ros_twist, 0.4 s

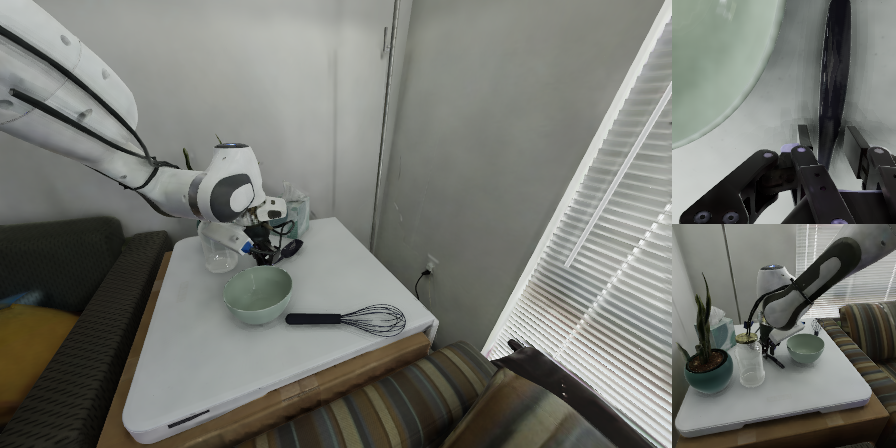R 769 143 18, 15 0 -99, 1 100 0, 31. Camera 403 -304 439, 77 46 -45, 53 -85 5

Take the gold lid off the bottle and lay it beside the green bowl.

twist: {linear: {x: -0.004, y: 0.001, z: 0.108}, angular: {x: -0.01, y: 0.02, z: 0.01}}
gripper: {position: 0.031}
